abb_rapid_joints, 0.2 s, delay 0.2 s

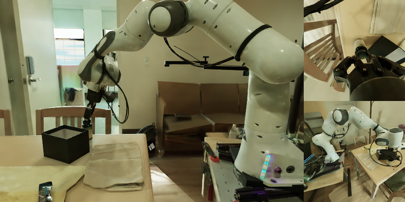R joints -13 52 -13 -84 38 144 -62, 721 -281 109, 30 8 -95, -25 97 1, 40. Camera 249 616 434, 15 -96 -22, -99 -16 2
MoveAbsJ [-12.6,51.5,-13.3,-83.6,37.9,144.4,-62.1], vmax, fine, tool0;
g_MoveTo 39.5;

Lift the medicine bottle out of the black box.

MoveAbsJ [-12.6,51.6,-13.1,-83.9,37.7,144.9,-62.1], vmax, fine, tool0;
g_MoveTo 0.0;
